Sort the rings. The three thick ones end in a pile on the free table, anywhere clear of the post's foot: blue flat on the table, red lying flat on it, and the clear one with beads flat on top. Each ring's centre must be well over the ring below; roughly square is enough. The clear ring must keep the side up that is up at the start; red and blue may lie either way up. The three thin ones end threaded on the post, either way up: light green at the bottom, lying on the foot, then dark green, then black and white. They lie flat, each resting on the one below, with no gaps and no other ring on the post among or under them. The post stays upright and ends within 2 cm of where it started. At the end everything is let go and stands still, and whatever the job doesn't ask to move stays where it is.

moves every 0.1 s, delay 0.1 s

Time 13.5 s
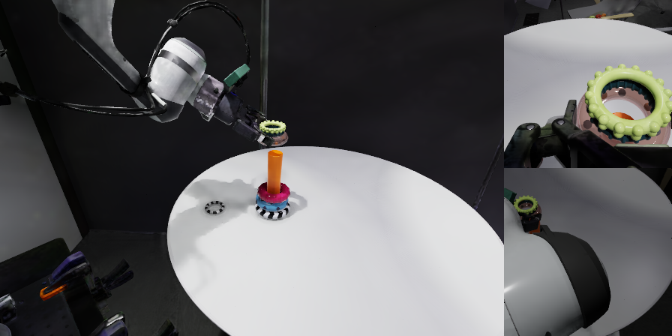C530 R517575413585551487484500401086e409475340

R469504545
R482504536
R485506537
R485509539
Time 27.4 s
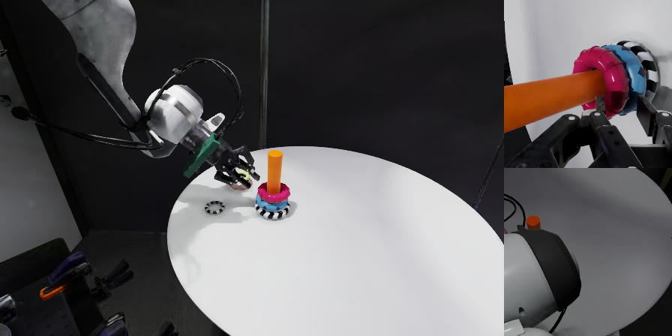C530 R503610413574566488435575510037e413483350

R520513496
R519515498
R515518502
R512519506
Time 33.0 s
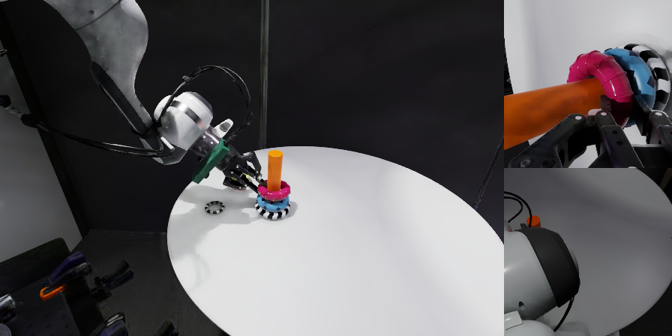C530 R508613412575565488435576510027e416486352

R496454496
R495450495
R495449495
R494449494
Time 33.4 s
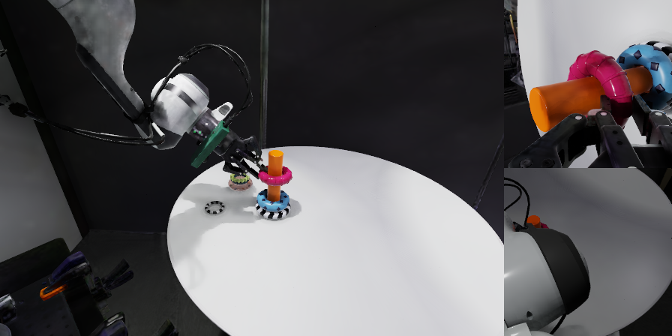C530 R509600412575565488436576510027e412480346

R494450494
R494451494
R495454493
R496456492
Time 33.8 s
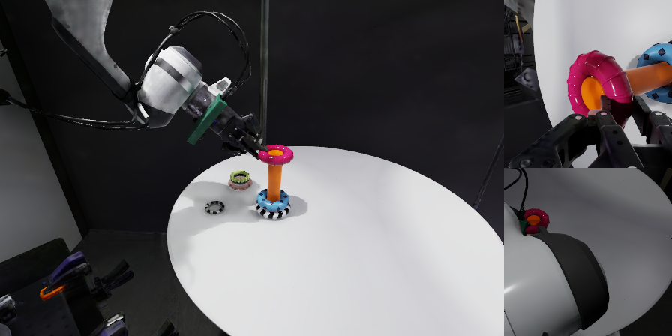C530 R508584412575565488436576510027e408474339

R502468484
R507479476
R513493466
R517502460
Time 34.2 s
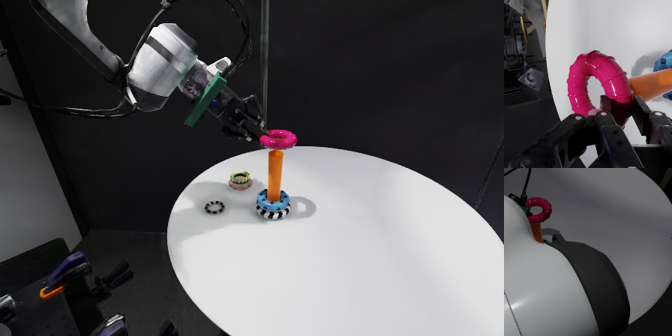C530 R510574408575565487436576510027e405470333

R518506463
R520509463502497501490
R520511464502497500490
R520513463502497500490
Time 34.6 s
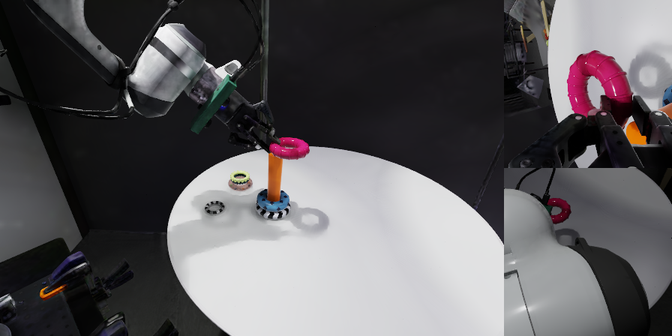C530 R516575395574565485436576510027e405469329

R519521467503498500490
R517530472504499500490
R513531481504499500490
R510541491504499500490
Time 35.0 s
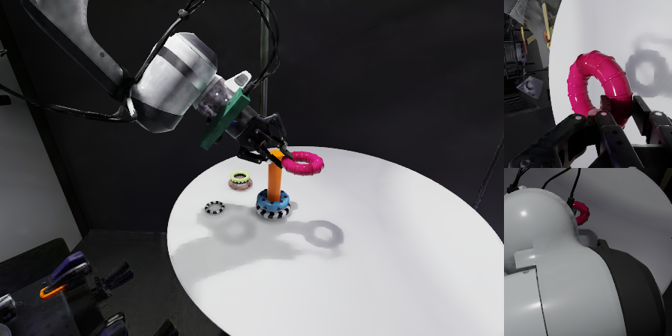C530 R522579383575565485436576508027e407469327

R509548499504499501490
R508553503503499501490
R508557506503499501490
R510558509503499500490
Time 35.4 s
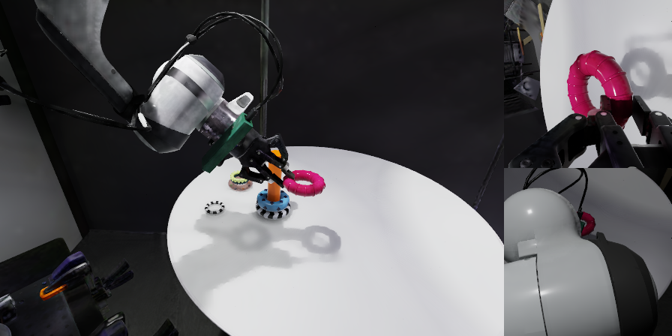C530 R522590380574565486435576508027e412472330

R512557510504499500490
R512557511504500500490
R512558511504500500490
R511553511504499500490
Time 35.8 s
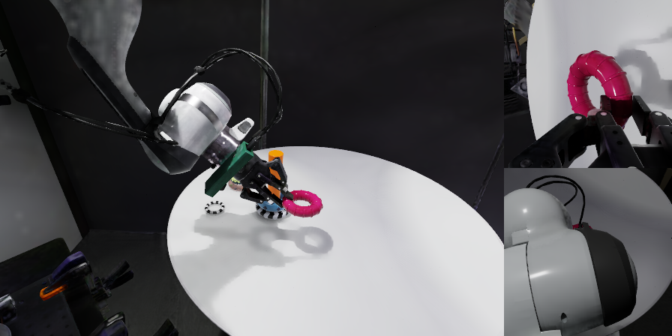C530 R522605380574565486435576508027e418478337

R510550512504499500490
R509544512503499500490
R508537512503499500490
R507532511503499500490
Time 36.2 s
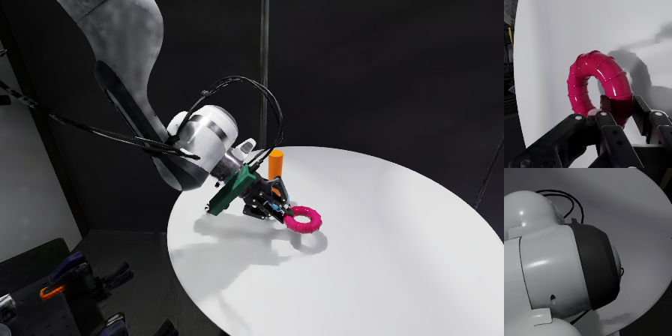C530 R523617380575565486435576508027e423484343

R507528510503499500490
R506523508503499500490
R506521508503499500490
R505519507503499500490
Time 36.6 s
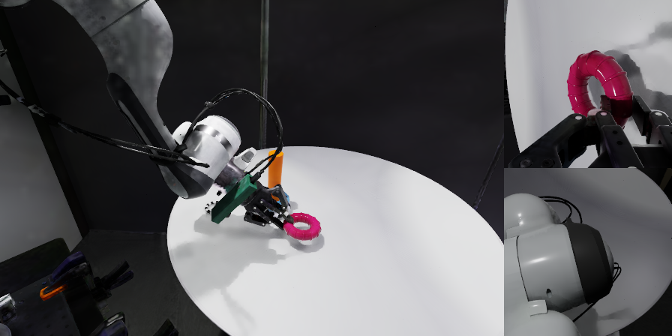C530 R524622381575565486435576508027e426488346

R505519507503500500490
R505518506503500500490
R505516506503500500490
R505513506503499500490
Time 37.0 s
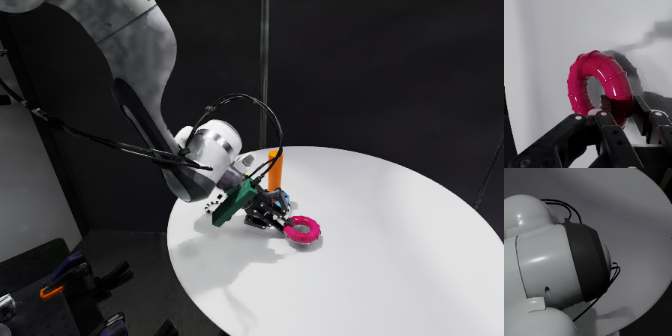C530 R524625382575565486435576508027e427490347

R506509505503499500514
R507506505503499500510
R507506504503500500510
R506507504
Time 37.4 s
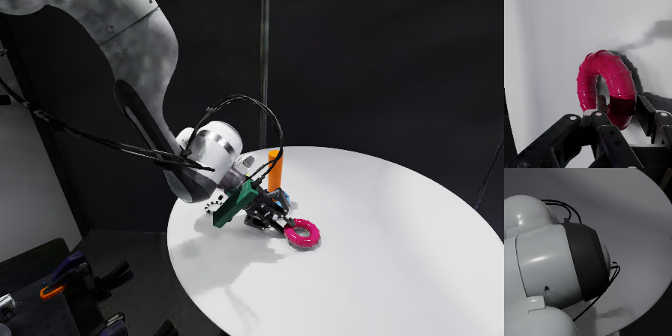C530 R525625382575565486436576508036e427490347

R504508504
R503509504
R503509504
R503509504
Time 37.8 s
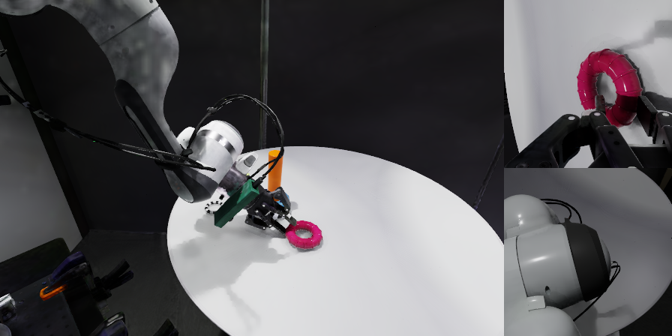C530 R525625382575565486436576509037e427490347

R502508503
R501506502
R501503501
hold
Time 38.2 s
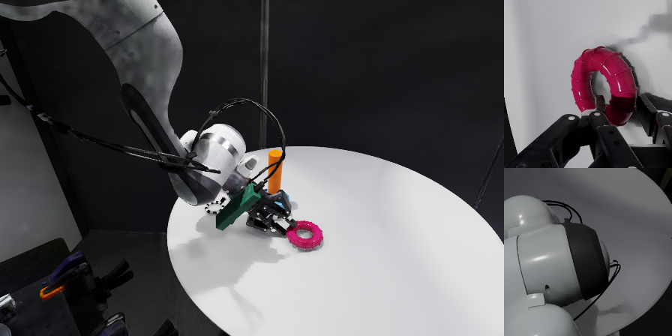C530 R526627383575565488435576510037e428492348

R500498500
R499498500
R499498499
R499498499
R499498499
R499498499
R499498499
R499498499
R499498499
R499498499
R499498499
R499498499
R499498499
R499498499
R499499499
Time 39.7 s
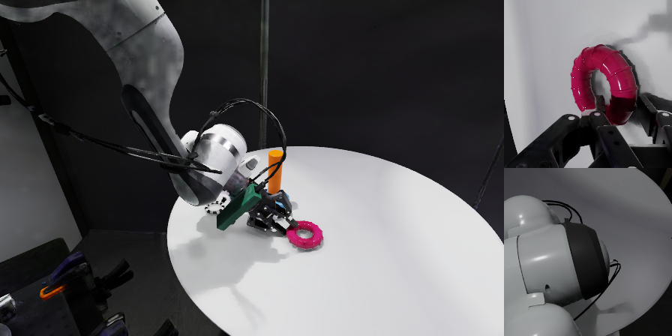C530 R526627383575565488435576511037e429492348

R498499499
R498500499
hold
hold
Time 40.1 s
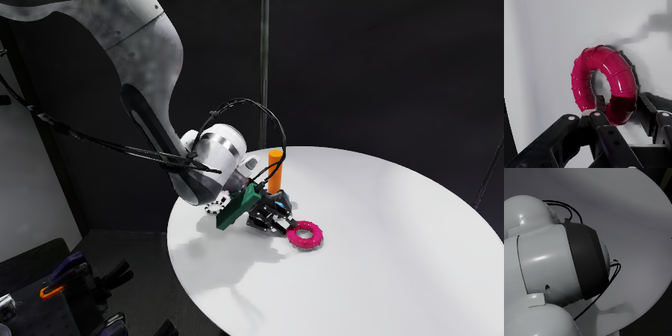C530 R526627383575565488435576511037e428492348

hold
R496492501
R491484502
R481474506
R473467510499499501500
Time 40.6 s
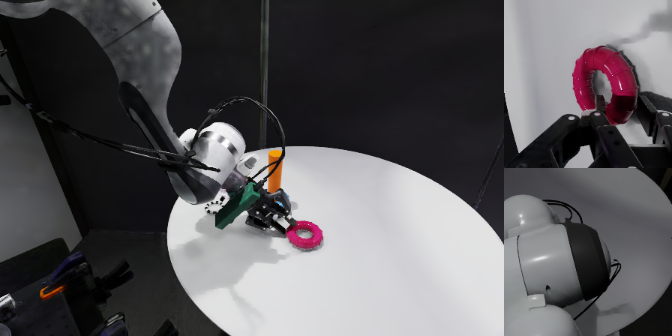C530 R525625383575566488435576511037e427490347

R464466515
R460467518499501502500
R459470517
R461476521
